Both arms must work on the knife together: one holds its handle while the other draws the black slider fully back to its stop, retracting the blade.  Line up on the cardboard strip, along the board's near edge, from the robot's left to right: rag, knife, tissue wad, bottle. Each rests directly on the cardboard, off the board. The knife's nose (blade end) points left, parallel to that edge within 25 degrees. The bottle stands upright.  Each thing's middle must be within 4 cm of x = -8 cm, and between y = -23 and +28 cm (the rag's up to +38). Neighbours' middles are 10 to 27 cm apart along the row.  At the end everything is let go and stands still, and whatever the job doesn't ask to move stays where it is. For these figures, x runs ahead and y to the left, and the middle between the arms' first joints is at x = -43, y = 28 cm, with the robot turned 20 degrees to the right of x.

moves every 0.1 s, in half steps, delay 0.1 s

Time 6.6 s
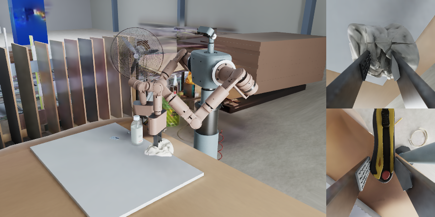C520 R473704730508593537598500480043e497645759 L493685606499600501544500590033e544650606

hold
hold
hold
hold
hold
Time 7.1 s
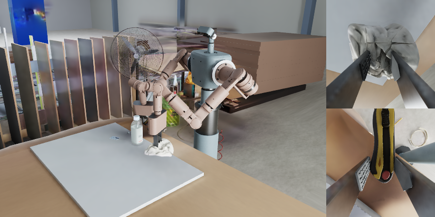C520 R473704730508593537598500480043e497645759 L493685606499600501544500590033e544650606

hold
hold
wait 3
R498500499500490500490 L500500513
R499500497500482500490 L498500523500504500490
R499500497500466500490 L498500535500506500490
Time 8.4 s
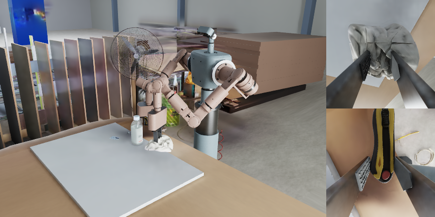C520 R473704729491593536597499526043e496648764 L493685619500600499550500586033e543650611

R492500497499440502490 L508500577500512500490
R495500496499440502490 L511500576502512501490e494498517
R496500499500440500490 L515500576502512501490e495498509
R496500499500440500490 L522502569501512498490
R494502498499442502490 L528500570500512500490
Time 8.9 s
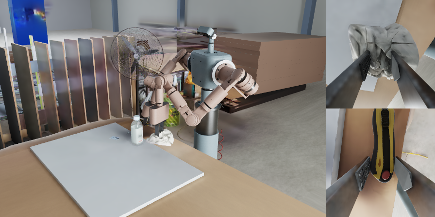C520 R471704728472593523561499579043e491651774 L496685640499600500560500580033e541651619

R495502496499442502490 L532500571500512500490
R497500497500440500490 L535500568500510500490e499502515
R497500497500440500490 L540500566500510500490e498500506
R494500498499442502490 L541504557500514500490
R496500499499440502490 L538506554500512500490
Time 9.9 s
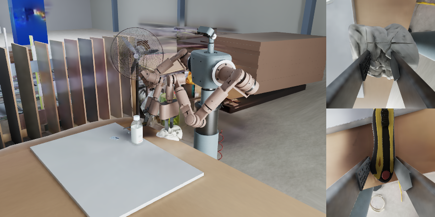C520 R471704725468593482452500587043e476647802 L511691667499600501572500570032e542655627

R492498497499442502490 L502536501e510508474
R494500498498444499490 L501530498e506504477
R494500498498444499490 L501522496
R494500498500444500490 L501518498
R494498498500444500490 L500518500
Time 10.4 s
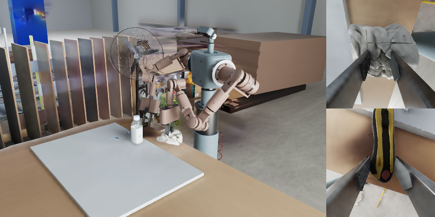C520 R471704723481593468414501551043e470640816 L511698668499600501572500570032e545657624

R497498497499444497490 L500512500500500500540
R497500497499444497490 L500504500500500500540
R495500496500444500490 L500500500500500500523
R497500497500444500490 L500500500500500500505
R497502497501444498490
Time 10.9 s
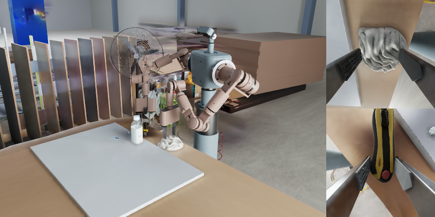C520 R470704722504593463401500490043e468635822 L511700668499600501572500570075e546659623

R499502497501444498490
R501502496499448497490 Le505506510
R499502496499452497490 Le505506510
R499522496501474498490
R498540493
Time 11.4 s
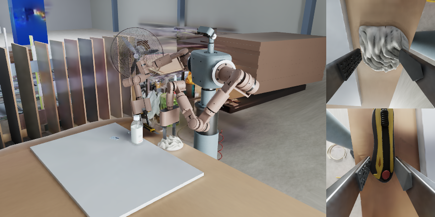C520 R470706722522593469417501444043e467633816 L511700667499600500572501570076e546659623

R499536496
R501526498
R503518499
R501514498
R500508500
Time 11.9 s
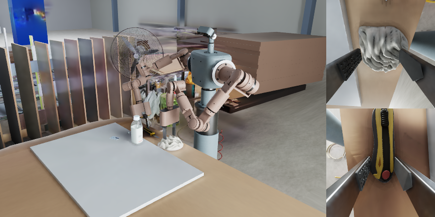C520 R470713721522593470418501443043e468636814 L511700667499600500572500570076e546659624

hold
hold
hold
L496474505
L492446510
L466438536510496502500
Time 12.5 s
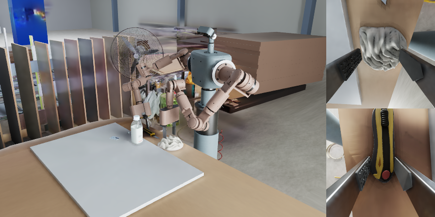C520 R470713721522593470418501443043e469637814 L511697667500600500571500570076e545658625

L442438562522492504500
L424470581531490507500e477470504
L414502590537486509500e491488495
L425518579535496521495
L439522569532506535495
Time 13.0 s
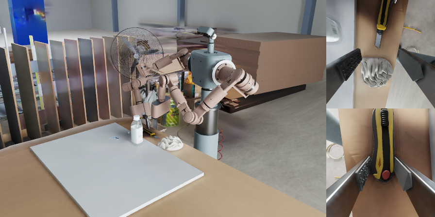C520 R470713721522593470418501443043e469637814 L494689687492596525567487573074e541653628

L452530563532512541489
L458536557532514548490
L467536543526512541490
L476534536521510531493
L486526522513504517500
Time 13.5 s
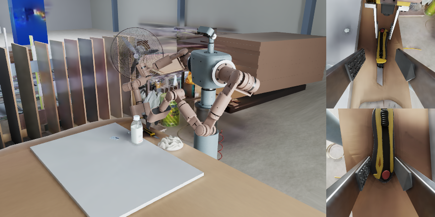C520 R470713721522593470418501443043e469637814 L481695702464579550578496563060e556668622

L497524508506500506500e535526510
L501520503e524518515
L502520501
L500512500
L500504500
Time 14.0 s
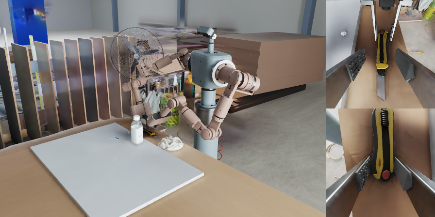C520 R470713721522593470418501443043e469637814 L479701704458572556580499560058e565675622

hold
hold
L499506504500500500460
L497512508500500500460
L497516509500500500466
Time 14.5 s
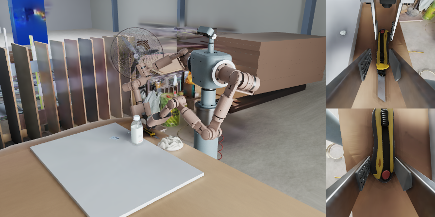C520 R470713721522593470418501443043e469637814 L479702704458572556579499561029e565675623

L497516509500500500477
L497514509
L498514510
L499514508e508506518
L499514504e509508516
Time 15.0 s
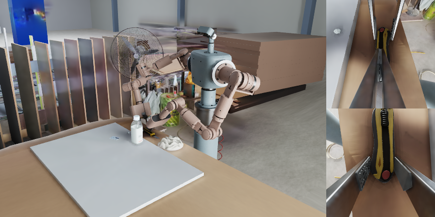C520 R470713721522593470418501443043e469637814 L478706707458572556580500561000e566676625

L499512502
L499512502
L491508514
L482504525
L478502530
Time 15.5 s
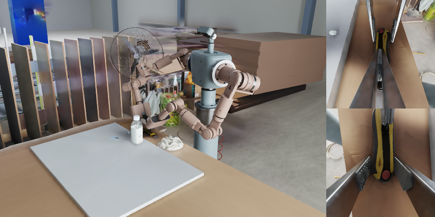C520 R470713721522593470418501443043e469637814 L476707710457571556579499561000e566676628

L476500532
L480500527
L483498524
L487498519
L491500514
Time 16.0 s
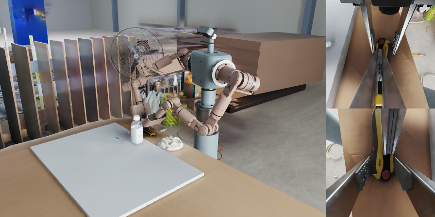C520 R470713721522593470418501443043e469637814 L471707717457571556579500561000e561673634

L494496511
L495492507
L495492507e487490495
L495492507e486490493
L498488499
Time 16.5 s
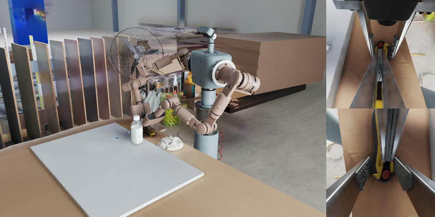C520 R470714722522593470418501443043e469637814 L470707719458571556579499561000e559672635

L504484495
L515484482
L524486468
L524490464
L522492468
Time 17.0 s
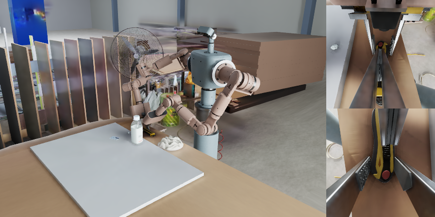C520 R470714722522593470418501443043e469637814 L473702715458571556580500560000e560672632

L512496483
L504500495
hold
hold
R500500500500498500520 L509488486493498489500
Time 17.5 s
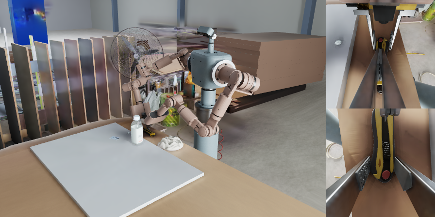C520 R470714722522593470418501443043e469637814 L475701712458571556580500560000e560672629

R500500500500498500520 L518476475488494481500
R500500500500500500508 L525456460479492469500
L535446449474492459500
R500472500 L536440434474488461514
R500444500 L541448423476482461510
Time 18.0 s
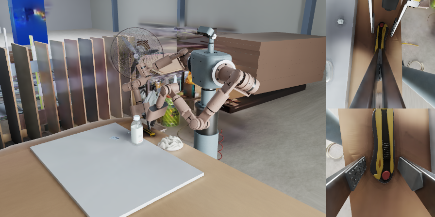C520 R470713721523593470418501443061e468636813 L483694701477589540573489568004e547661631

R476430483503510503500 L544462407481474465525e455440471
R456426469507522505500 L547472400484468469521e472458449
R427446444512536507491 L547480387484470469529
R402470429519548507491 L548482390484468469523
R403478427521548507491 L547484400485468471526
